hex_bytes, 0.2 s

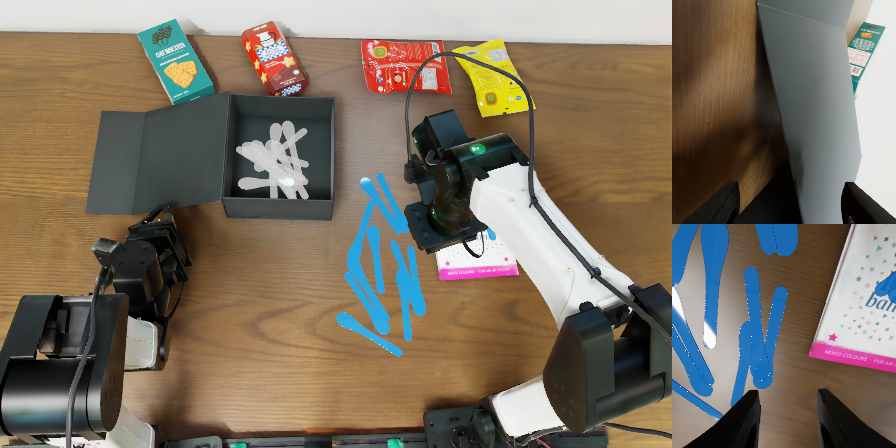R 203 802 272, 1 100 -2, 95 -1 32, 28. L -211 874 317, -1 45 89, -20 -88 44, 48. Camera 924, 6 94 34, 100 -7 0

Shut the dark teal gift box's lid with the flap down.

800800800800800800AF27F385592C7F68017FF798
